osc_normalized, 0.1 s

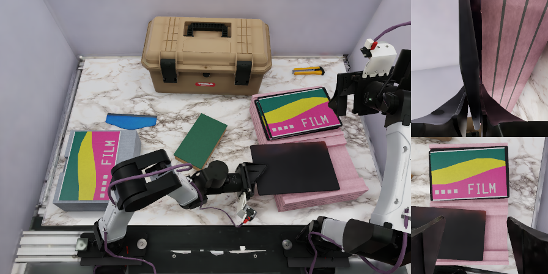R 302 -344 336, 76 12 -64, 16 -99 0, 85. L 206 -153 104, 13 -98 -16, 0 16 -99, 12. Camera -156 25 960, 49 0 -87, 0 -100 0

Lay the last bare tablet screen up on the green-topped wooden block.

[0.000, 0.000, 0.000, 0.000, 0.000, 0.000, -0.99, 0.000, 0.001, 0.017, -0.012, 0.001, 0.000, 1.00]
